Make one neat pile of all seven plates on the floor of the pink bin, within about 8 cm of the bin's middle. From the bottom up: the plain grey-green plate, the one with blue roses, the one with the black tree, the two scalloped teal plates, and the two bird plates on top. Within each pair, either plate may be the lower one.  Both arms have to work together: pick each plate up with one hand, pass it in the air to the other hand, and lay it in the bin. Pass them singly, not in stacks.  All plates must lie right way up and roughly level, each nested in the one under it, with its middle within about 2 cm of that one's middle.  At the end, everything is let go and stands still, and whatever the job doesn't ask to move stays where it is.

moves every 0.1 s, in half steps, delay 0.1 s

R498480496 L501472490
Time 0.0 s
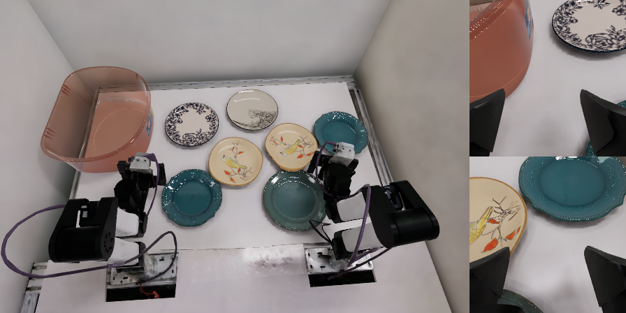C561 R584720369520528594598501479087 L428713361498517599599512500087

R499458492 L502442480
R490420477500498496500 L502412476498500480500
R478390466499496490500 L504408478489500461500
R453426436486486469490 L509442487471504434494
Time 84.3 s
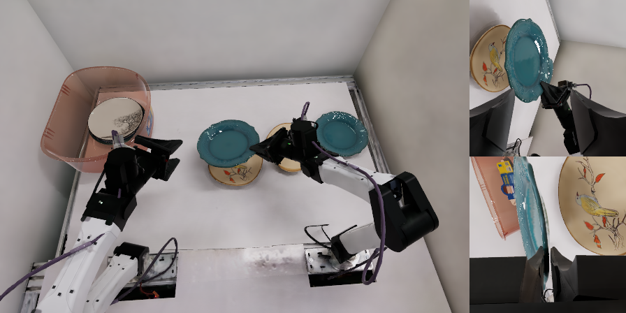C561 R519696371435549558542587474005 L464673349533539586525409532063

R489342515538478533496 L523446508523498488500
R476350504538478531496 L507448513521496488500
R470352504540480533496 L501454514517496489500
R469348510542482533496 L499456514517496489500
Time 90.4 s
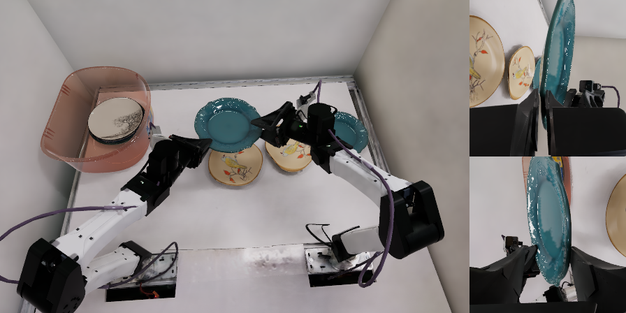C561 R518675373423527559529596494051 L479679363532535588525407527005

R602524476494514496500 L368466542508468495495
R628566474484536493500 L336458552509460493495
R640622474471554490500 L330438553515460487495
R644664483459570489493 L340426552519464485495
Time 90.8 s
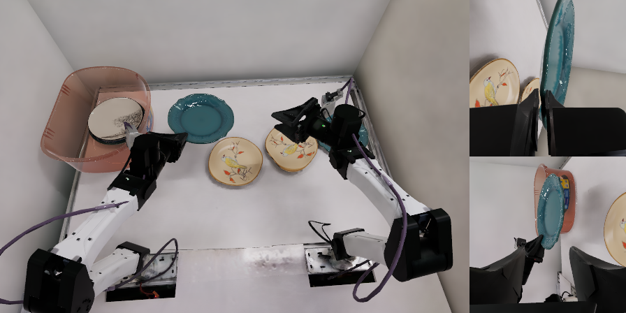C561 R536668372433519572527596499051 L453682370507540591522410538005

R653676495455584491493 L349414555523468486495
R662672504456594493492 L353406563527470488495
R668668505458598495500 L352410569527470490495
R672666503460602497495 L348414569527470492495
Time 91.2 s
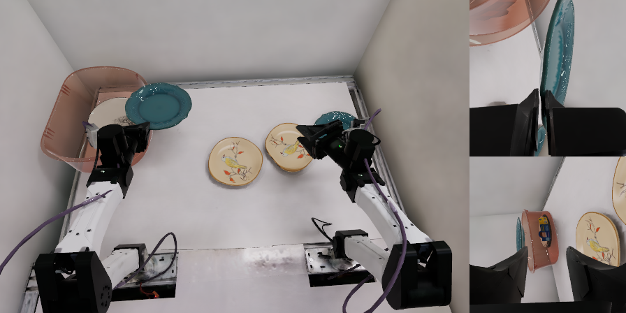C561 R558684373466529589524595478042 L424678378484540590511410542005

R676660501462602497500 L344412571529468492495
R679654497466604495495 L348410571525470494495
R681652492468604496500 L352410569520472498495
R667648487468598496494 L377432561498480498495
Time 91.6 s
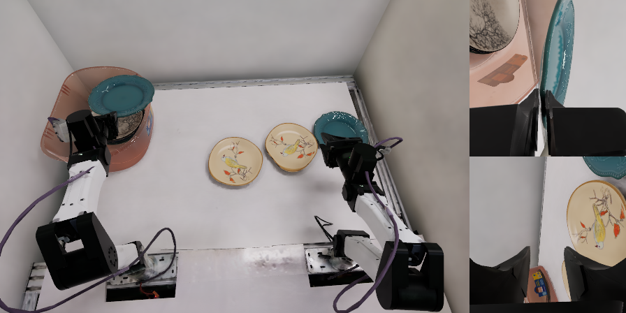C561 R581699376509538592511591461036 L398676386466542584501411545005

R656638478470592496500 L398464548474486496495
R620610473476574496500 L433488531466492493495
R593588469482558497500 L459510517467496491495
R559568466484538497500 L486514499479498490495
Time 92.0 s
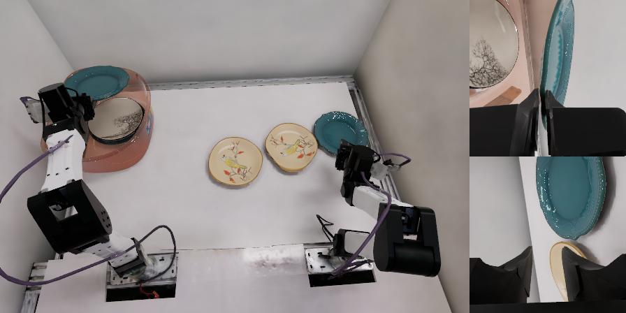C561 R599710378540544580496588453033 L383673394460553574499418558005

R539560465484526499500 L498506494491500491495
R523560462482516499500 L500486498502500494495
R517564461480512500500 L500466506512500497495
R513566461478510500500 L497458514516500497495
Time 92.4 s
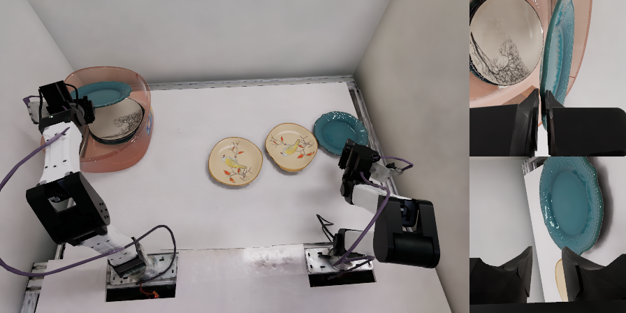C561 R602709378546541579494590457033 L383679391462563567497426568005

R513570461476510500500 L495454516518500497495
R509566463478508500500 L495454516518500497495
R504552468482506501500 L497464514516498497495
R502530480488504501500 L503474512514500499495
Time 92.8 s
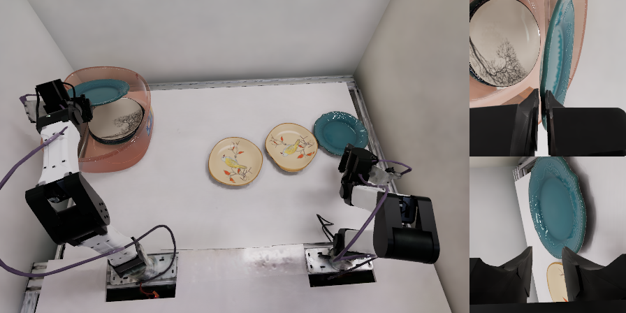C561 R604716374549547574492586450033 L382676392460561569496424565005

R501512492 L507480511510502499495
R498504498 L508484507508502501495
L506490502
R498498504 L504494500
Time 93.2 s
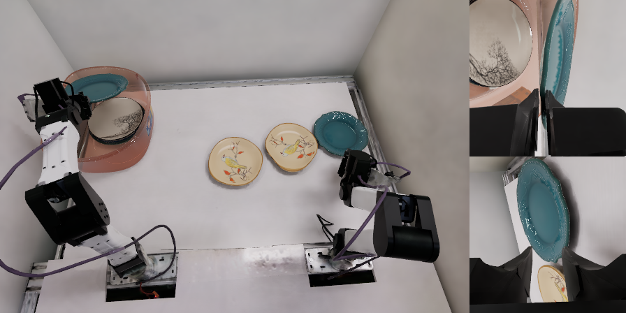C561 R604718373550549571491585448033 L382674393461559571495422562005

R498496504 L504496498
R498494504 L504498496
R498494504 L502500494
R498494504 L500500494
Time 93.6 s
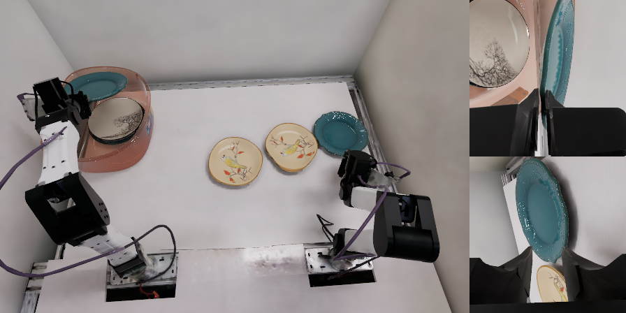C561 R604718372550550571491584447033 L382673394461558572496421561005

R498494504 L500502494
R498494506 L500506496
R498494506 L500510496
R498494506 L500512496
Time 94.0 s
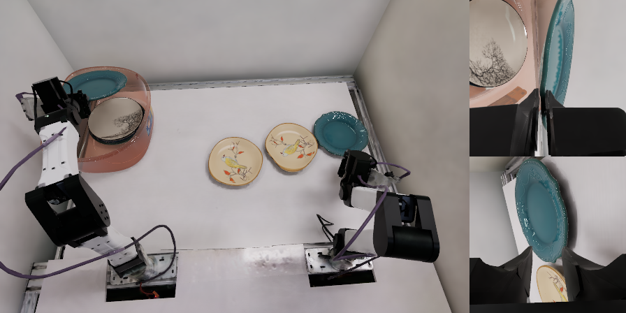C561 R604718372550550571491584447033 L382672393461557572496420560005

R500494504 L500512496
R497508512 L500526498
R495522520 L498538498
R492538525 L498572500
R492542527 L496594504
